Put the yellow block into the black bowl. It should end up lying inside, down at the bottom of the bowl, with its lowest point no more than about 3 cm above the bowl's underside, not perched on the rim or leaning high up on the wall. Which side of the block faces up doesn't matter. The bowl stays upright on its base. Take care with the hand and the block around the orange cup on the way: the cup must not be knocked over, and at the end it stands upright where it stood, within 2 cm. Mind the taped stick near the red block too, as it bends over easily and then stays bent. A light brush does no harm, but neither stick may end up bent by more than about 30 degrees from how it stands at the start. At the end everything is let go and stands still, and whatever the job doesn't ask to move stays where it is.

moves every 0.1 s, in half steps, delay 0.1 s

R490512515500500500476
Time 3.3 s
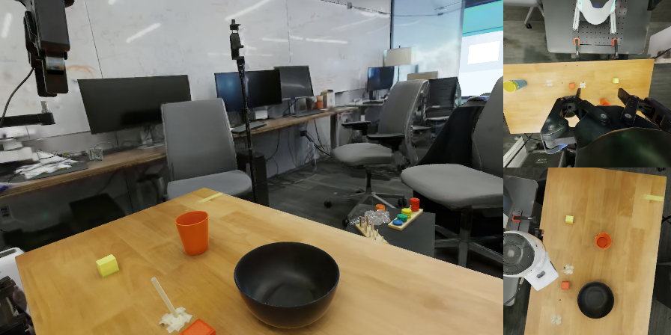C515 R435497344491599492434500575084e351403274

R482526531501500498476
R465552561501500498478
R451574583504500497488
R442596598504502497500
R439610604504502496500
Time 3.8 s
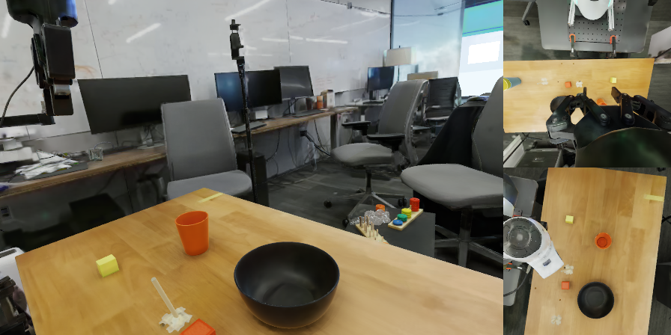C515 R430505353493599493432500574059e354402278

R440622602506502496500
R442628598506502496500
R446634589506504496500
R451638585506504496500
R455646576506504496500
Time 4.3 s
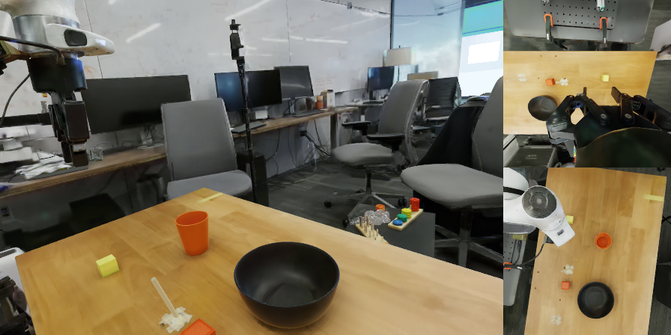C515 R420528371497600496431501573059e364401290

R458650571505504498500
R466650559504502497500
R473648549
R480636539503502499500
R486624533
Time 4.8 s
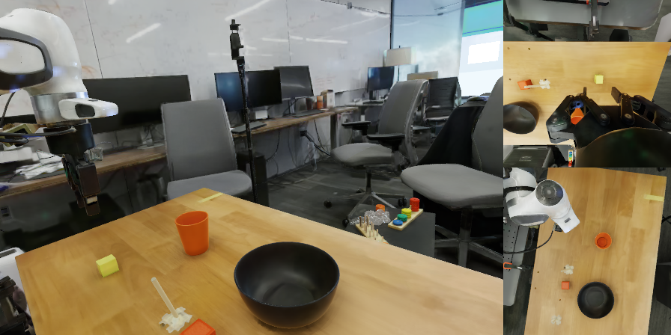C515 R414552380499600499431500573059e378403307

R492602529
R499584524
R504562520
R505548516
R505530512
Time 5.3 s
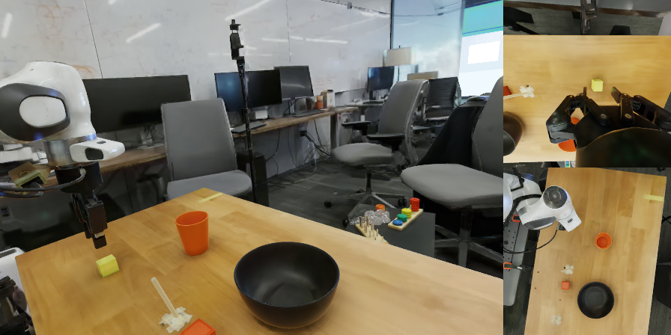C515 R411570383498600500432499573059e391411322

R504518509
R504510509
R505504507
R504502506
R504500504
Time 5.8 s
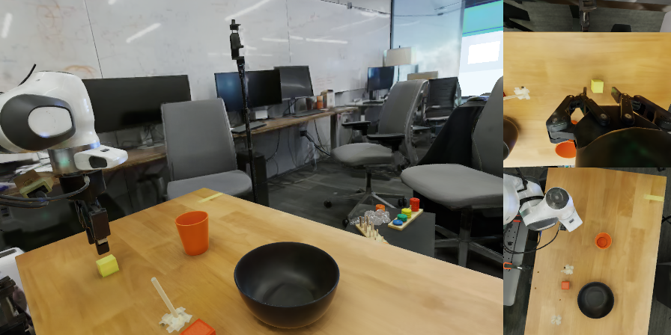C515 R412572384498600500432499573059e393413325

R504500504
R504500504
R503500504
hold
hold
hold
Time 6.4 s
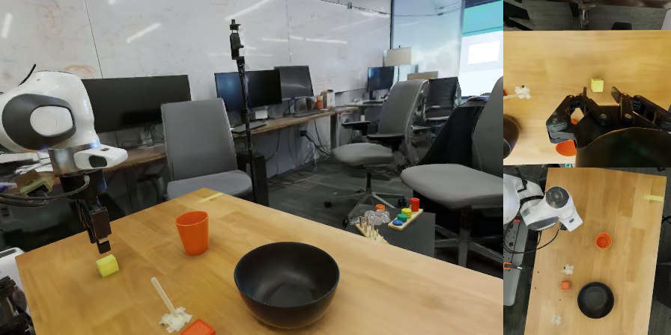C515 R412572384499600500432499574059e393413325

hold
hold
R502514505501498498500
R502528510
R502546510498496499500
R500560509498494499500
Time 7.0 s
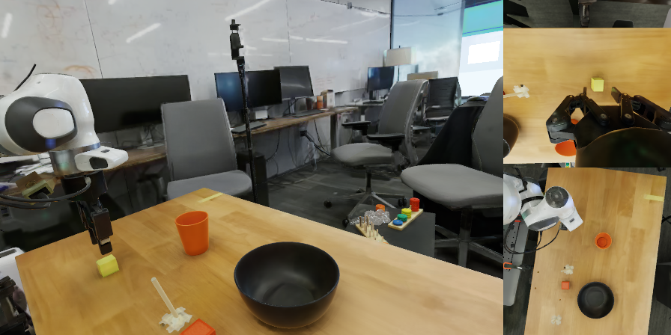C515 R412575385500600500431500573059e393415328

R501560507
R501558507
R500544504
R501534503
R502520501
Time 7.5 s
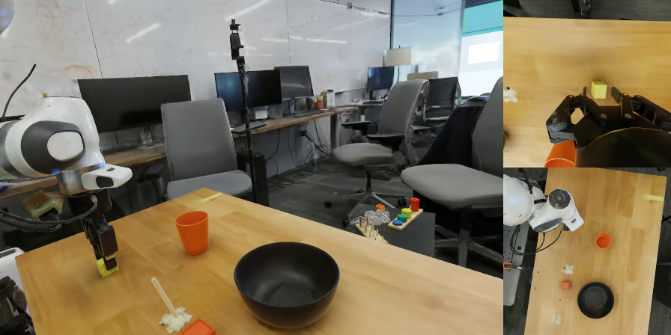C515 R412584385500600500430500571059e396420335

R500512500
R500504500500500500460
R500502500500500500460
R500498500500500500460
R500498500500500500460
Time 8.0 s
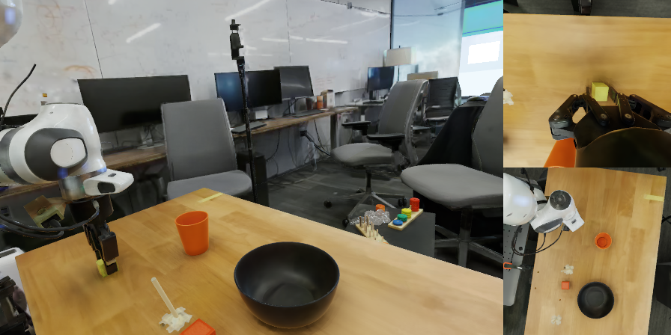C515 R412586385500600500430500571042e397422337

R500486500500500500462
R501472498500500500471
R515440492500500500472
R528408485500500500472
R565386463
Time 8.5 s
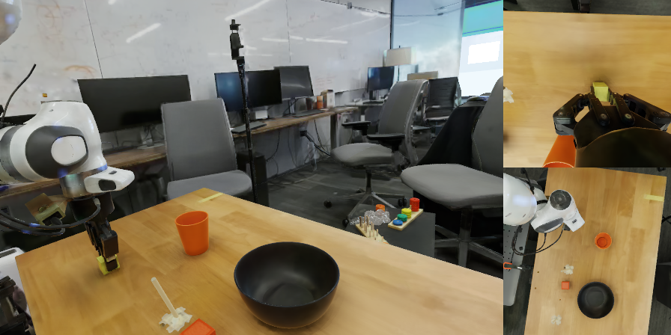C515 R414583387501600501430500572028e396420333

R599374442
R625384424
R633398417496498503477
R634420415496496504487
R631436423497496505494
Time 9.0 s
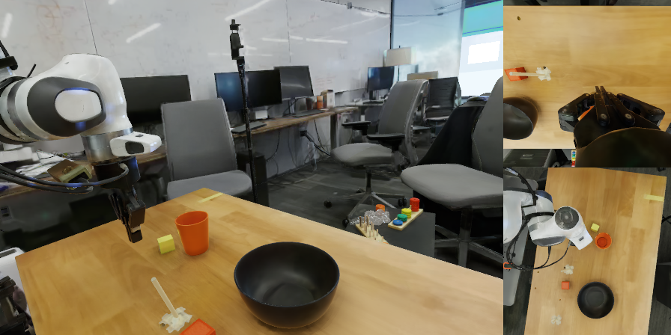C515 R436566379503600501431501573003e397412319

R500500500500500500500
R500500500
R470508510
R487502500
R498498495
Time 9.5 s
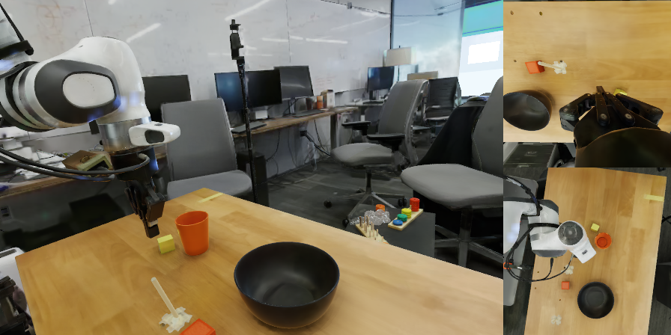C515 R445563375503600500431502573000e397410315

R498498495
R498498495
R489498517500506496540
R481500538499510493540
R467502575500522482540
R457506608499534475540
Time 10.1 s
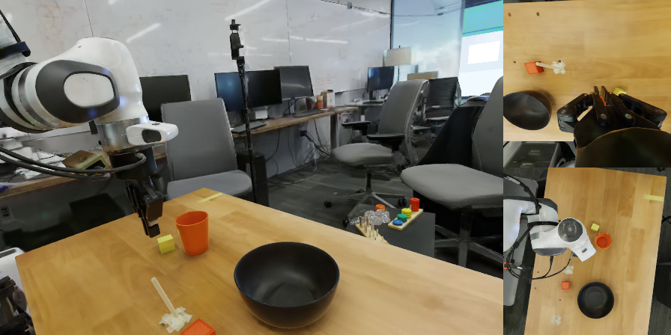C515 R444563378506600500434504575015e397411317

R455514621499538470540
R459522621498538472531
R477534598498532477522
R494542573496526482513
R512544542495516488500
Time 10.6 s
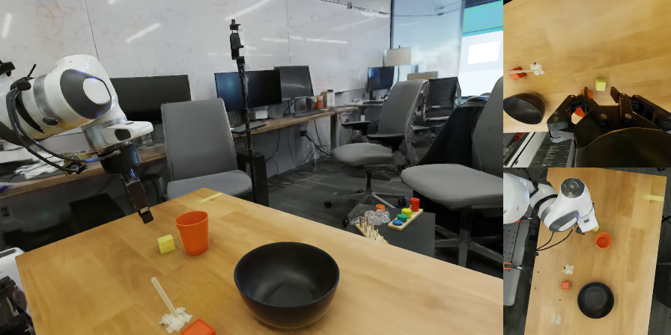C515 R433565399522598499454511588060e391415330

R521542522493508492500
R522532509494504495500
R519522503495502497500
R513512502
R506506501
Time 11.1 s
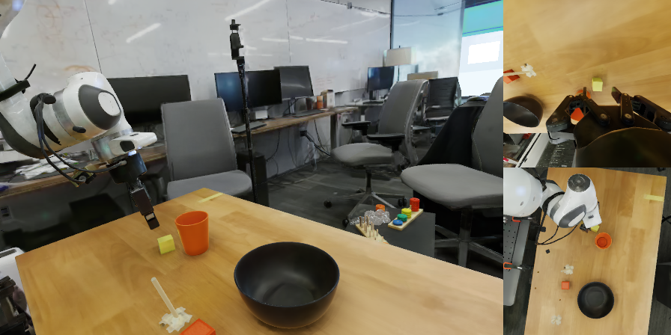C515 R436571402524597497457513589060e391420336

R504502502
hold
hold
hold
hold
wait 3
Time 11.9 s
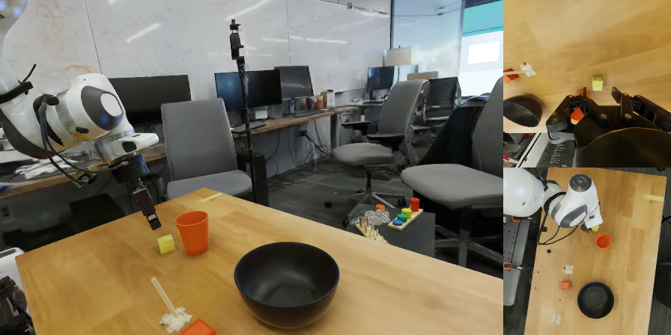C515 R436571402524597496457514589060e391420337

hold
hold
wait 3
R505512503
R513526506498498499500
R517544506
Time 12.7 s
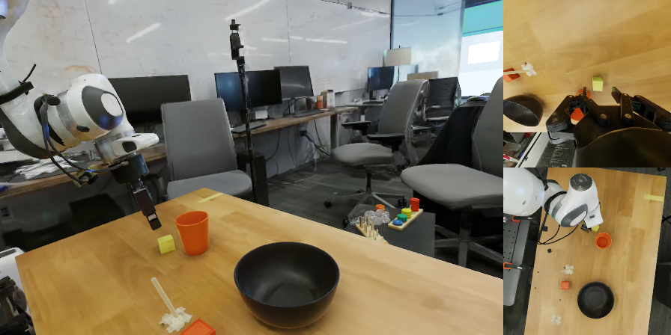C515 R436571402525597496457515589060e392421338

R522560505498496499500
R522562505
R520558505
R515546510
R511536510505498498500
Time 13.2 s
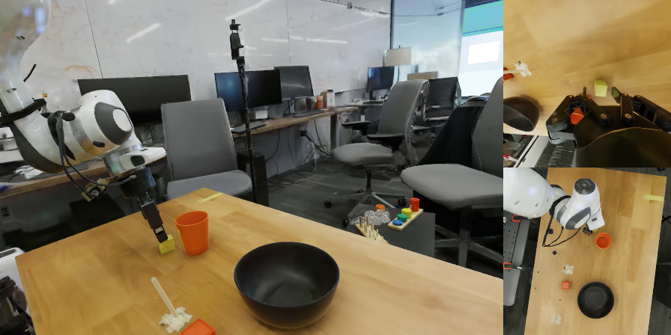C515 R439580401525596493456518588060e394426343

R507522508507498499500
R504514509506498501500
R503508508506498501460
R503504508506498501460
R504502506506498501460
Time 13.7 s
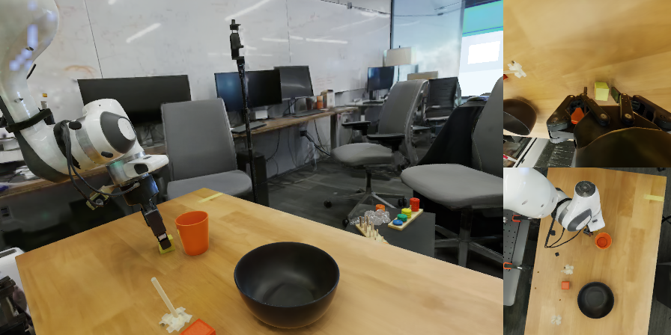C515 R440584402526596493456518588047e395429345

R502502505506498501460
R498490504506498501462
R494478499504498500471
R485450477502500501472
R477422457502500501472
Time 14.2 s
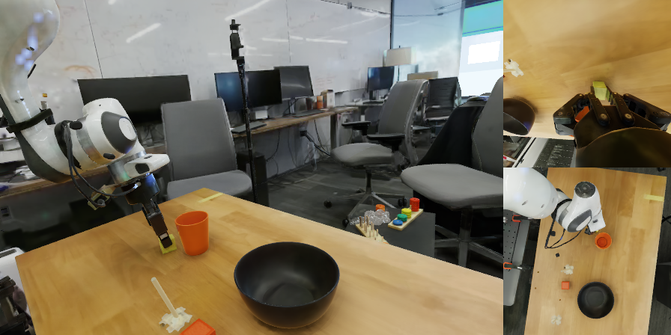C515 R440583403526596495456516588028e394428344

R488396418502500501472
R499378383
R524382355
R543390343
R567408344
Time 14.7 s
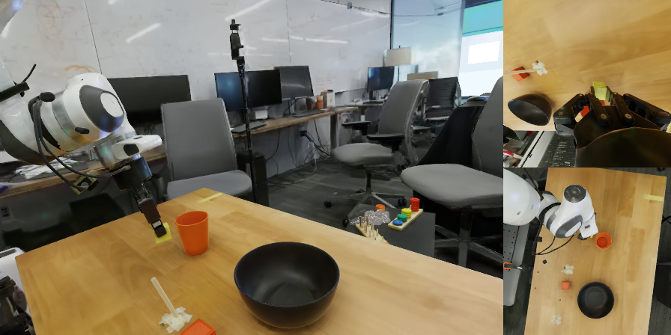C515 R443569391527596496458516589028e392418333

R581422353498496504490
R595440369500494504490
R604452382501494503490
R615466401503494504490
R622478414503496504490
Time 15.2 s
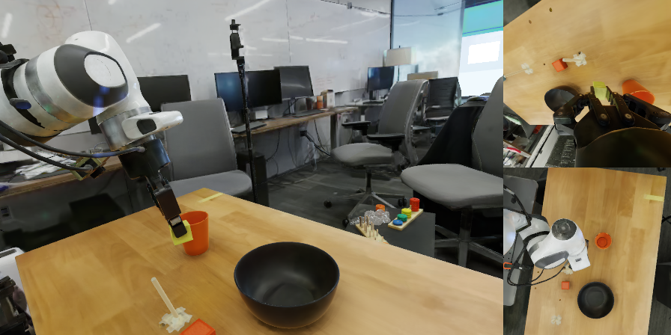C515 R463558365527596494458518589028e395410317

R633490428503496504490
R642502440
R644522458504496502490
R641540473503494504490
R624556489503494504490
